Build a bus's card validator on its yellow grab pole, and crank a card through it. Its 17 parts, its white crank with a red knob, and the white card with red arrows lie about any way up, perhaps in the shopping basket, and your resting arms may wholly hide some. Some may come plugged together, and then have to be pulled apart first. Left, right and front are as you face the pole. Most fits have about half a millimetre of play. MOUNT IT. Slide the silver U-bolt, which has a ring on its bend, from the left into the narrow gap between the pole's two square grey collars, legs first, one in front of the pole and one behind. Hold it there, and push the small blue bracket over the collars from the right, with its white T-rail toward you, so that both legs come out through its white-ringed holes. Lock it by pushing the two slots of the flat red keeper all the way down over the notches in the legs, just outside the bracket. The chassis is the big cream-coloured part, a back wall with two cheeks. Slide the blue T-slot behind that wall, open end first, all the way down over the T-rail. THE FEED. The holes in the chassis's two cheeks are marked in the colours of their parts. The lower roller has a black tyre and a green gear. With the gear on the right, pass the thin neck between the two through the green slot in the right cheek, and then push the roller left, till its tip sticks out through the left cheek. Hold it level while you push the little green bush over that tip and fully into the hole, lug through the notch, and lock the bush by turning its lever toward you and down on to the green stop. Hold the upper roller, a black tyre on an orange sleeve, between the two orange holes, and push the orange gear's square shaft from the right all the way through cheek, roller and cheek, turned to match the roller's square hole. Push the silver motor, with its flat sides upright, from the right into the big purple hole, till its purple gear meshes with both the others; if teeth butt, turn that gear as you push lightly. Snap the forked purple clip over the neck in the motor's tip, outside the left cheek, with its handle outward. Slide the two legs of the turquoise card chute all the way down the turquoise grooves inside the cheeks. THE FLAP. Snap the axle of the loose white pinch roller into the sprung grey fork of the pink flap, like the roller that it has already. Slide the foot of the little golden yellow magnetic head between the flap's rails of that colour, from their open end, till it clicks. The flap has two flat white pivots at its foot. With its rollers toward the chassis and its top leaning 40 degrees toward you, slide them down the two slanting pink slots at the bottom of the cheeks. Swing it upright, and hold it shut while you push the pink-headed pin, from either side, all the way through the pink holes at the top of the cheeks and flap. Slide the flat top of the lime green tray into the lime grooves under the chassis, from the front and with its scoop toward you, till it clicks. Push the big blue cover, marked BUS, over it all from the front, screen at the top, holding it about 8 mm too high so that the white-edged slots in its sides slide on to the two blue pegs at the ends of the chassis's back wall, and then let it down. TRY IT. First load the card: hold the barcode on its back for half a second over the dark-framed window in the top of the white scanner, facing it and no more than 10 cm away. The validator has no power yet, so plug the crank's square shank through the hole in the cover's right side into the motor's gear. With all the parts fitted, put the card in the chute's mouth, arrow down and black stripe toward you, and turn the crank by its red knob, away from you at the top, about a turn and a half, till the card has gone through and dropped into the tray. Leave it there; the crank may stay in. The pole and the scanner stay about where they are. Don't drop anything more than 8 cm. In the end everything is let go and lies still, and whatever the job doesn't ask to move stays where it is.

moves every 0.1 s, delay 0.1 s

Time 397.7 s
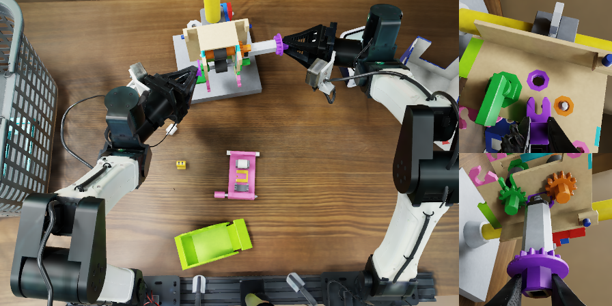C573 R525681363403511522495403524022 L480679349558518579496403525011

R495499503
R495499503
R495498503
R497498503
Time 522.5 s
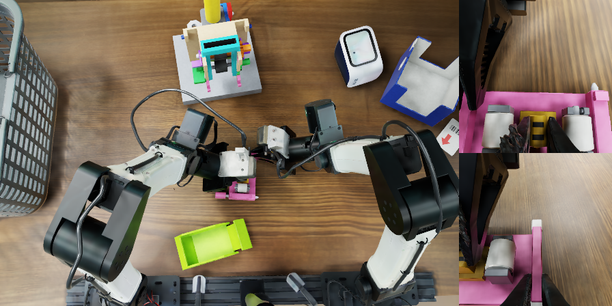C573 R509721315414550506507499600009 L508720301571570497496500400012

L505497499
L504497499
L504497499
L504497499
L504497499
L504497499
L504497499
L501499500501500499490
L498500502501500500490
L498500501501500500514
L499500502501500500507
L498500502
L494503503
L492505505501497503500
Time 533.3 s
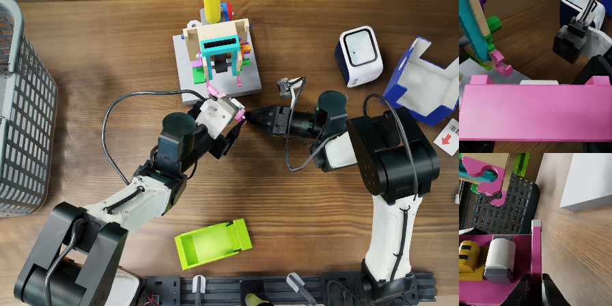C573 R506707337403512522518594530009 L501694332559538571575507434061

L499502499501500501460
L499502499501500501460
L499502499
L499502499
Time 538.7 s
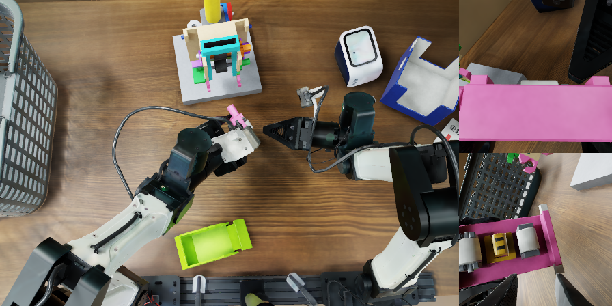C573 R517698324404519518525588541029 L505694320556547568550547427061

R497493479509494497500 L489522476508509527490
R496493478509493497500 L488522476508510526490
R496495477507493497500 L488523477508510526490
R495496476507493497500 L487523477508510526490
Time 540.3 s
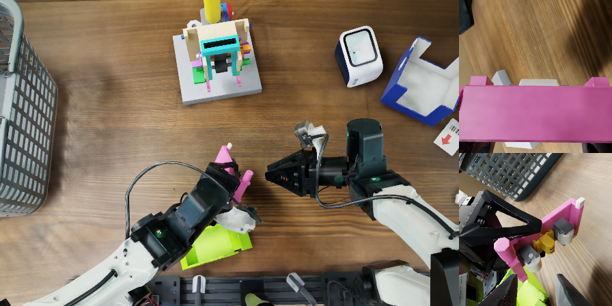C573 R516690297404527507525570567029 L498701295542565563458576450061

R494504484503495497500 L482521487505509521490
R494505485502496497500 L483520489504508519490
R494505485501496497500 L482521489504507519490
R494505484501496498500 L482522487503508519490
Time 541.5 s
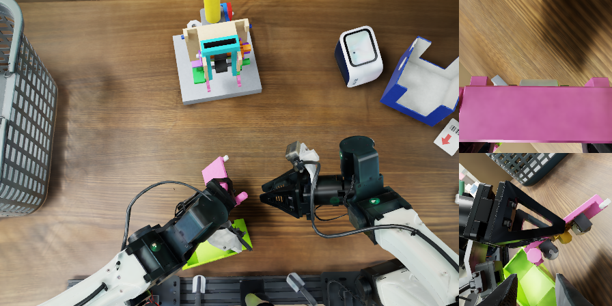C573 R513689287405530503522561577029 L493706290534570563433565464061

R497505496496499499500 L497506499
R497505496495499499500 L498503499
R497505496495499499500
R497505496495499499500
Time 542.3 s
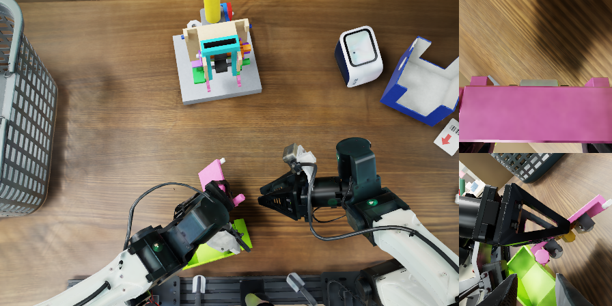C573 R512690286405531501522563575029 L492707290531571563431563464061

hold
hold
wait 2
R494504500502497502495
R488508500504494504495
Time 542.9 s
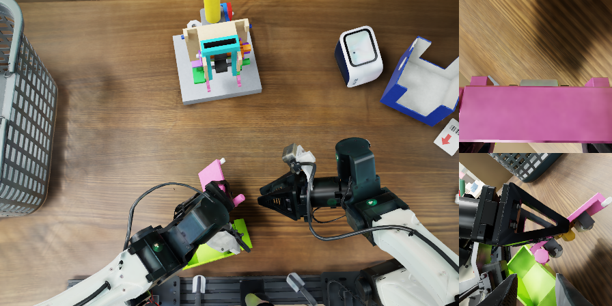C573 R511690286405531501521562575027 L492707290531571563431563464061

R484511498504491505500
R485511496503491504500
R490506495502493504500
R491503496502495503500
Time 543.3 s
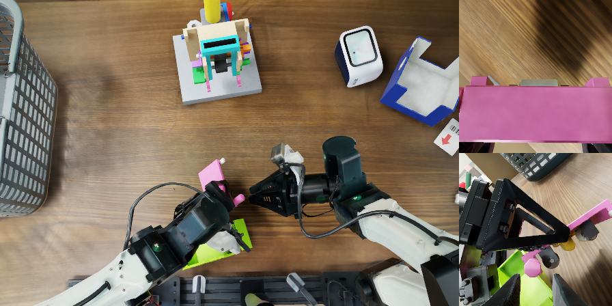C573 R506695287404528496513558580025 L492707290531571563431563464061

R491502496501496503500
R493502496500497502500
R494502496
R493501497
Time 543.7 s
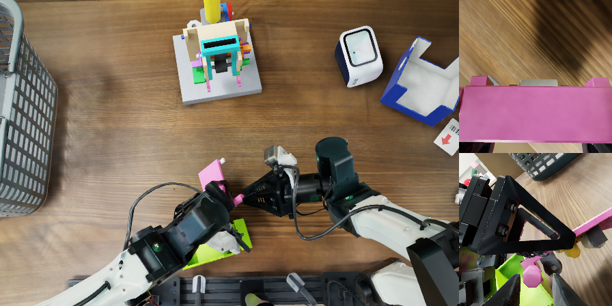C573 R504695286404526493510557582025 L492707290531571563431563464061

R494501498
R494503499
R493503500
R494503500
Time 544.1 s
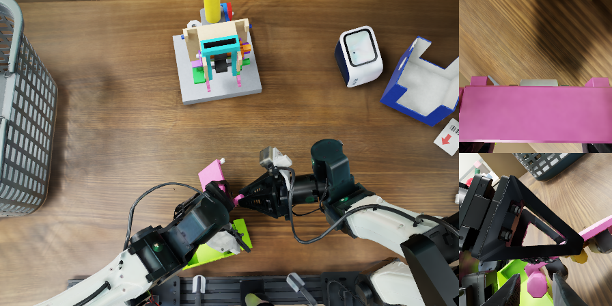C573 R501695286403525492508557582025 L492707290531571563431563464061

R497502501
hold
hold
hold
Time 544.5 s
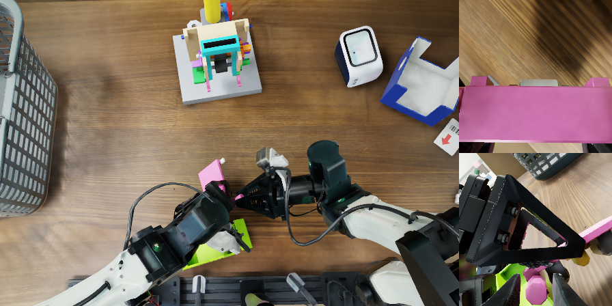C573 R500696286404525492509558581025 L492707290531571563431563464061

R500500501500500500475
R500500501500500500475
R500500501500500500488
R500500501500500500488
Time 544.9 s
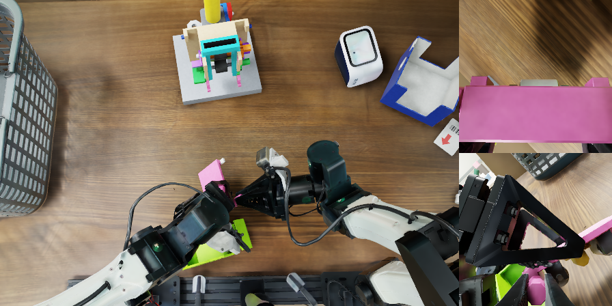C573 R500696286404525492509558581013 L492707290531571563431563464061

R500500501500500500488
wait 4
R501499502500501500490
R502498503499502499490
R504496504498503499490
R505494505497505498490
R507492506497504498490
R509489508498504499490 L499498502
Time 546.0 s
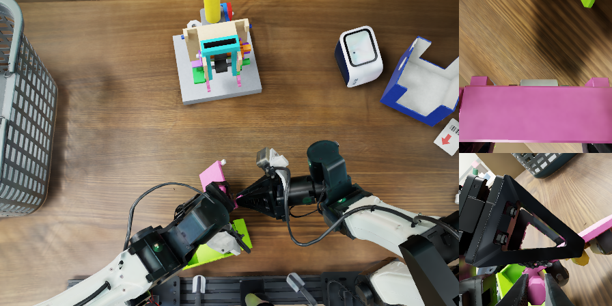C573 R501696285404528492511561579013 L492708289533571562432563463061

R511486510501502501490 L497498503
R514484512503501503490 L497499503
R517481514503501504490 L495500503502500503490
R520479516501502504490 L494502502502500504490
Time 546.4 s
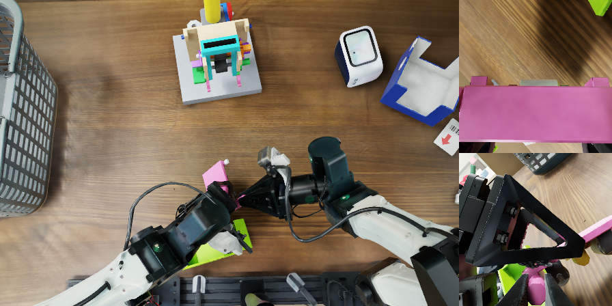C573 R503694285405529491510559580013 L494706289536570562434566464061

R522477518499505502490 L492504501501499505490
R524476521497508501490 L488507501501499507490
R525477523496511501490 L485510501501498508490
R526477525496512501490 L481514500500498510490
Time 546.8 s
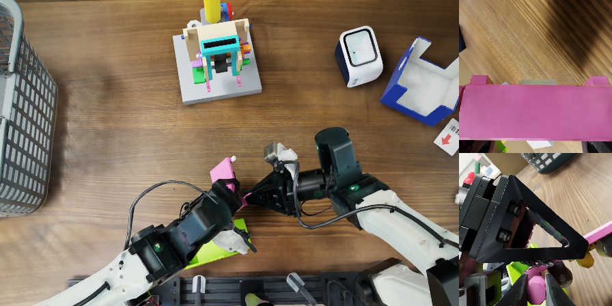C573 R506690285405529488509561579014 L499702290542566562438571466061

R527478527496512500490 L477518499500497512490
R528478529498512500490 L473521499500496514490
R528479531500512501490 L469525499500495515490
R528480532502513501490 L466528499500495517490
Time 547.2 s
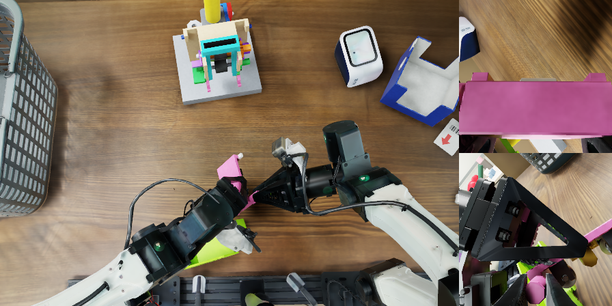C573 R509686286405529486510566575015 L502699290547563561441574468061

R525484532503513500490 L464531499500494518490
R523486531503513500490 L462533499499494519490
R521488531503513500490 L460534499499493519490
R520489530502513500490 L460535499499493520490
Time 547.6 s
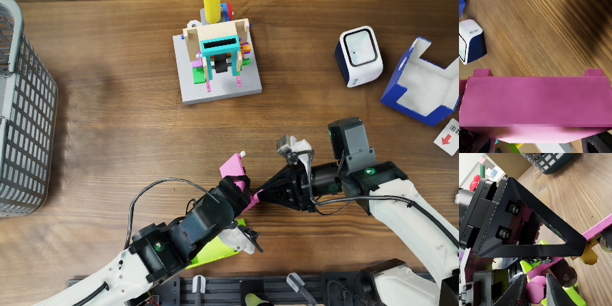C573 R511685286405529486509566575015 L503697290549562561442576469061

R519489530502513500490 L459535499499493520490
R519489530502513500490 L459535499499493520490
R518489530501513500490 L459535499499493520490
R518490530501513500490 L459535499499493520490
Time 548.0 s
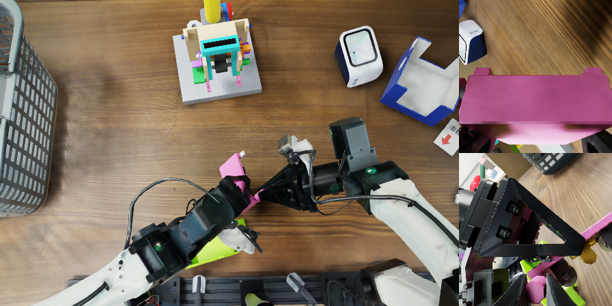C573 R511684286405529486509566575015 L503697290549562561442576470061

R518490530501513500490 L459535499499493520490
R518490529501513500490 L459535499499493519490
R518490529501513499490 L459535499499493519490
R518490529501513499490 L460535499499493519490
R518490529502513499490 L460534499499493519490
R518490529502513499490 L460534499499493519490
R518490529502513499490 L460534499499493519490
R518490529502513499490 L460534499499493519490
R518490529502513499490 L460535499499493519490
R500500500500500500490 L460535499499493519490
L460534499499493519490
R497502499 L462533500499493518490
R496495496499499504486 L480512507502494510490
R497493492497498505487 L489504505502496505490
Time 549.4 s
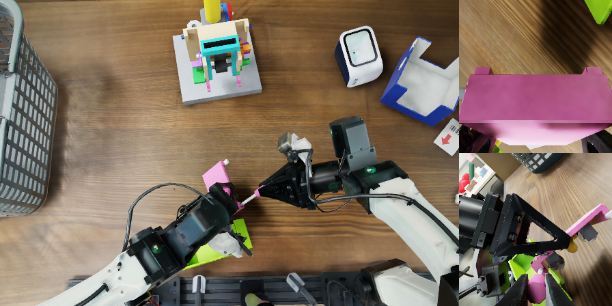C573 R511687289406533491514563577013 L494706289537570562432565466061

R498493490496497504487 L492504503500497503490
R498492489496497505490 L493504502500497503490
R498492489496497505490 L495503502500497502490
R498491488496496506490 L495502502
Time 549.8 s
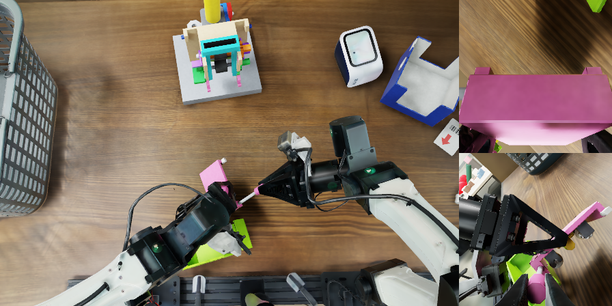C573 R511687290406534492516563576013 L493706289535570562431564466061

R498491488497496506490 L496501502
R498491489497496506490 L496501502
R498490489497496506490 L496501502
R498490489497496506490 L496501502
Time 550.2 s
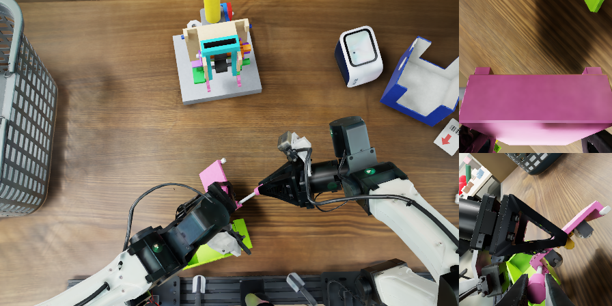C573 R512688289406534492516563576013 L493707289535570562431564466061

R498490490498496506490 L499500501500499500509
R498490490498496506490 L501499500500501500500
R498490490498496506490 L500500500502498501500
R498490491498496506490 L499500501504496502500
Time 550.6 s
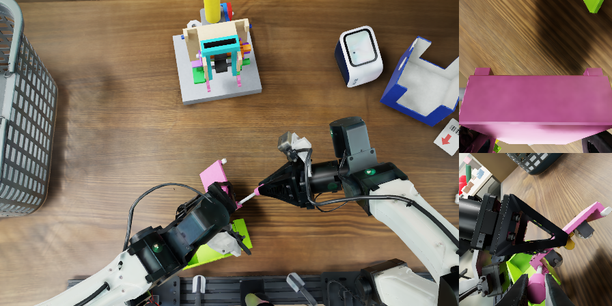C573 R512688289406534492516563576013 L494707289535571562431564466061

R497491492498496505490 L498500502507493503500
R498492494498497504490 L499498502509491503500
R498493495499497504490 L500498503509490503500
R498495498500498503490 L501496503510489502500
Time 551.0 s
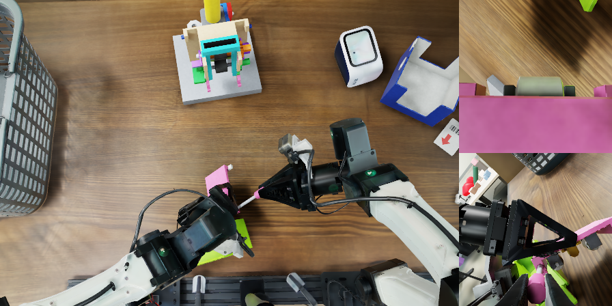C573 R511686287405530489512565575013 L493708289526568568428561467061

R498497500 L502495503509491500500
R499497500 L502493503508492499500
R499498499 L502493502505495498500
R499498500 L503494502503496497500
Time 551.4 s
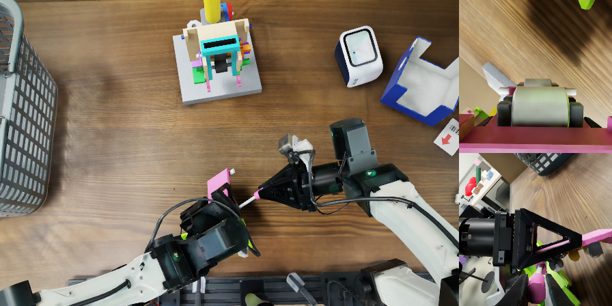C573 R511686287405530489511565575013 L492708289518564575428560466061

R499498500 L504495502499499495500
R499498499 L504496501496502494500
R499498499 L505496501496503494500
L505496501498502495500
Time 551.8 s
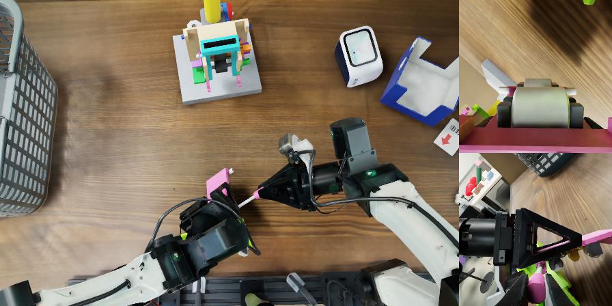C573 R511685287405529488510564576013 L492708289520565573429561465061

L505496501499501496500
L504496501500500496500
L504496501500500496500
L504496501500500496500
L504496501500500496500
L504496501500500496500
L504496501500500496500
L504496501500500496500
L504496501500500496500
L504496501500500496500
L504496501500500496500
R501499500 L504496501500500496490
R502497501 L504496501500500496490
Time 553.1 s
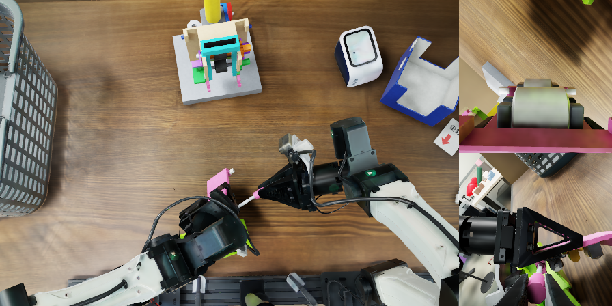C573 R511685287405529488511565576013 L492708289521565573429561465061

R505495502 L504496501500500496490
R507494504 L503495502500500497490
R509492506 L502495503
R509491507 L501495503
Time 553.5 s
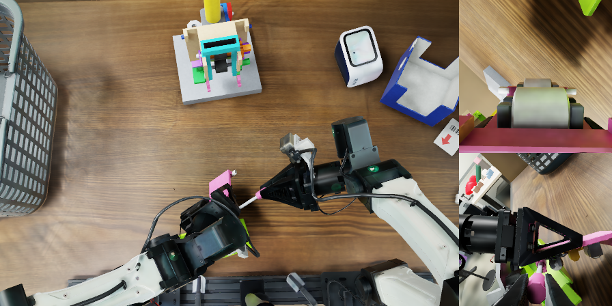C573 R513684287406531488512566574013 L493708289523566571429562466061

R507493507502500503490 L500495504502498498490
R506493506502500503490 L500495504502498498490
R508498511505501499490 L507493502501500496490
R511508521510504492490 L514495497499504494490
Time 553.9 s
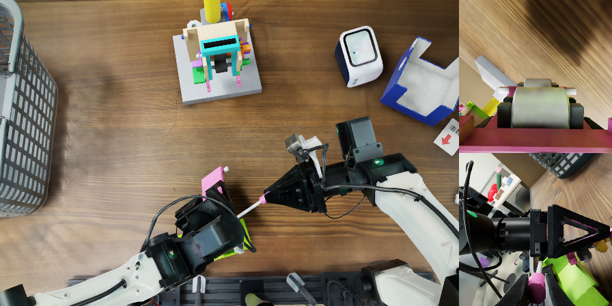C573 R514677283404518480500575566013 L489708291516564575428559464061

R512512527514505489490 L515495496498504493490
R514516528515506488490 L514496496498504494490
R513520526515506487490 L512497496497504495490
R512523524514505486490 L510496497498503496490
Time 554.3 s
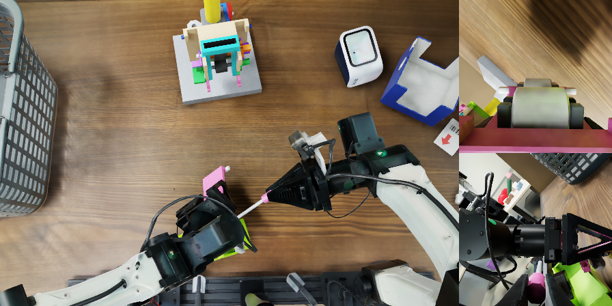C573 R514674284403515480498574567013 L490708290518565574429561464061

R511524522512505485490 L509495499499502496490
R510525522512505485490 L506495500
R510525522512505485490 L504496501
R510525521511506484490 L503496501
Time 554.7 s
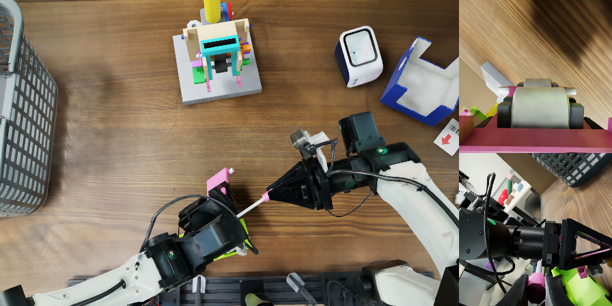C573 R515673285403514481497573568013 L492708290521565573430562465061

R509526518510505484490 L502497501
R507524512507504484490
R506522509505503486490
R505520506504502487490
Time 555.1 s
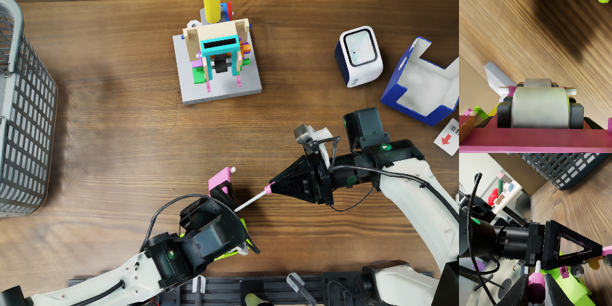C573 R516675288403518484501569572013 L492707290522565573431563465061

R505519506503502488490
R505519505503502489490
R504518505503502489490
R505518504503502489490
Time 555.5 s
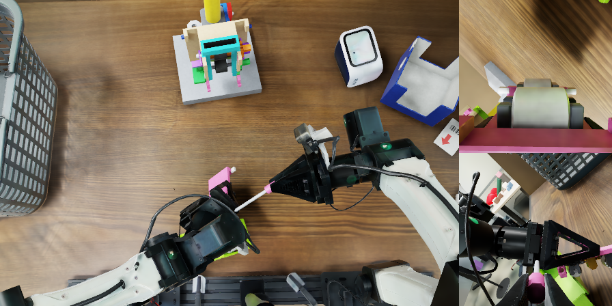C573 R516675288403519485502569573012 L492707290522565573431563465061

R504518504502502489490
R504517504502502489490
R504517504502502489490
R504517504502502490490
R504517504502502490490
R504517504502502490490
R504517504502502490490
R504517504502502490490
R504517504502502490490
R504517504502502490490
R504517504502502490490
R504517504502502490490
R504517504502502490490
R504516504502502490490
R504517504502502490490
R504517504502502490490
R504517503502502490490
R508514503504504490490
R513512503506506490490
R518509503508509491490
R520507500508510492490
R517491488507509501490
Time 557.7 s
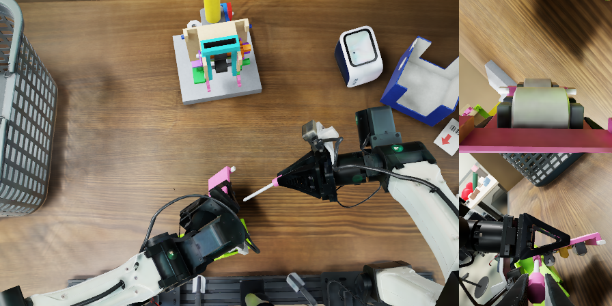C573 R522679292406533498519559579012 L492707290522564573431564465061

R517481484509510506490
R515482497502508508490
R511485512492505509490
R504489513489501509490
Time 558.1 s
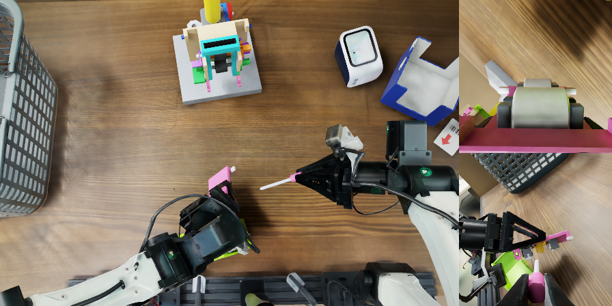C573 R530677295407536512531554578012 L492707290522564573431564465061

R500485521491501510490 L499493501500497498490
R498483526491502511490 L499485503499494495490
R499485533486504512490 L500476505500491492490
R497485520487503512490 L504475508502492490490
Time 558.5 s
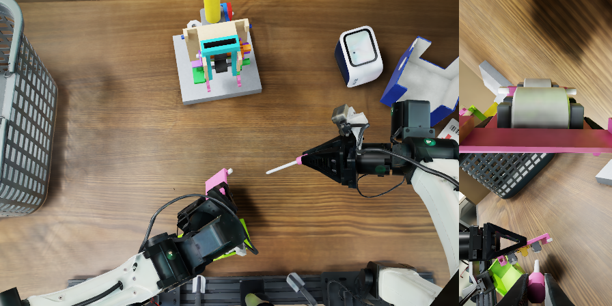C573 R533678306408536514535558573013 L491706289520566572432562462061

R496485521485504513490 L503477509502490488490
R495485526484504513490 L499481509501488488490
R496486532481505514490 L499480509501486487490
R496486532479506515490 L498479511501484485490
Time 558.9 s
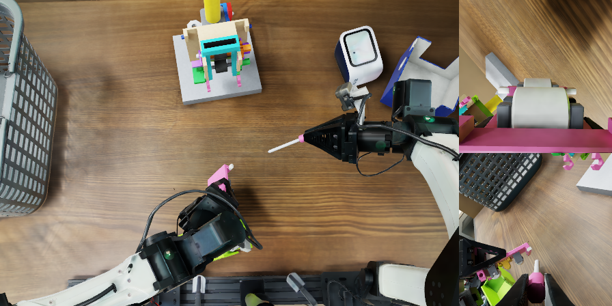C573 R534679318408536517538566565013 L492702290521565573441568457061

R496485533479506516490 L497479512501483485490
R495484529479505517490 L496481512501484485490
R493484529477504518490 L495481513502483484490
R492482530476504519490 L494481513501482483490
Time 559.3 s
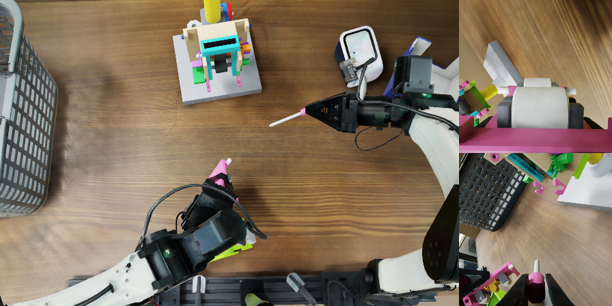C573 R536680332409535522541576551013 L492699292520563575455574450061

R490481523478502519490 L495482512502483485490
R489479522476502521490 L495481512502482484490
R489478525475501522490 L494482512502481483490
R488480515478499520490 L494483512502484486490
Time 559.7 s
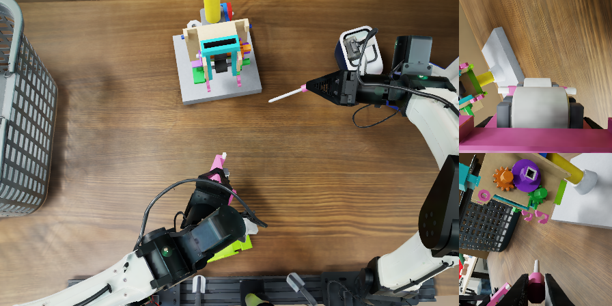C573 R538679346408530526538585536013 L491696294518561577473578444061

R487480513476498521490 L494483512502483484490
R487478516474498523490 L494482513502481482490
R486476519471497524490 L494481514502479480490
R485478513467495525490 L494479515502478479490
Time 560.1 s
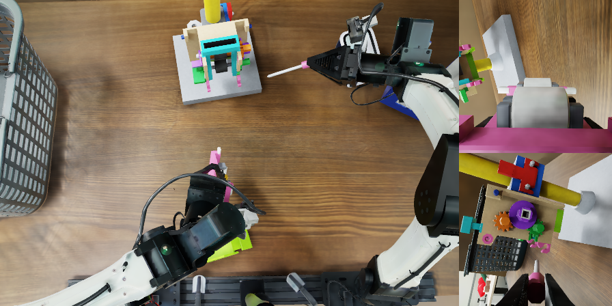C573 R538677358407523529529593521013 L491694296516559579492581441061

R480481500473494521490 L494480515502478478490
R475484488478492517490 L494482516501478478490
R476490479480491513490 L495483516501478479490
R476498473482489511490 L496482516502478479490
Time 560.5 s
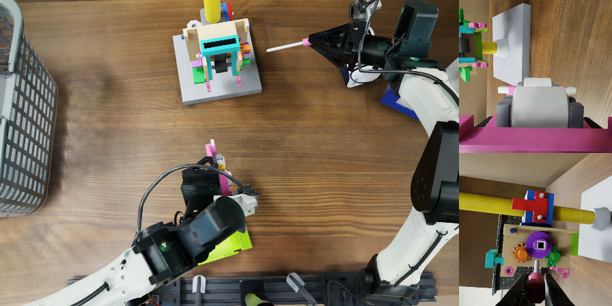C573 R538673364406516531519598508013 L490690299513557581519579442061

R479497474487489509490 L497482516502478479490
R481495475490488508490 L496482516502477478490
R481495476492488507490 L497481517502477478490
R481494476493488507490 L497481518503477478490
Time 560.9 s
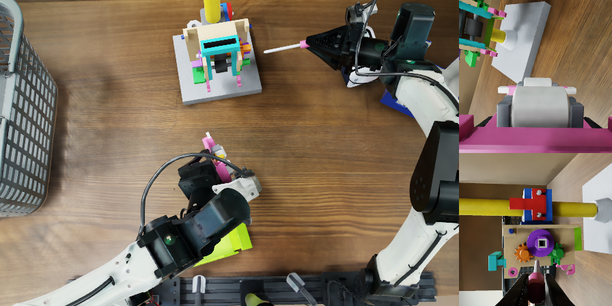C573 R537675363406516529517599501013 L491687302509555583544573447061

R484492479496489506490 L498481518503477478490
R490493483497492505490 L498482518503478478490
R495492489499494504490 L499481519503478478490
R498492493501497503490 L499482520503478479490
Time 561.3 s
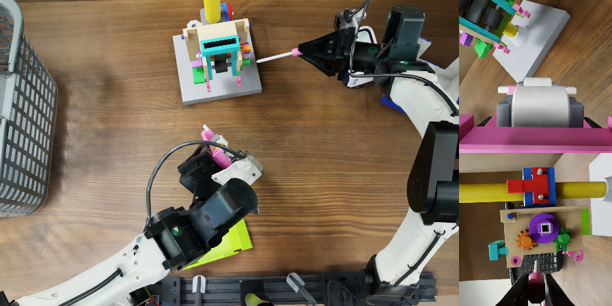C573 R533675359403513522512599497013 L492683306505553585566562457061

R499492496502498502490 L500482520504478479490
R499495497 L500483520504477479490
R499497499 L501483521504477479490
R500499501 L501483522505477478490
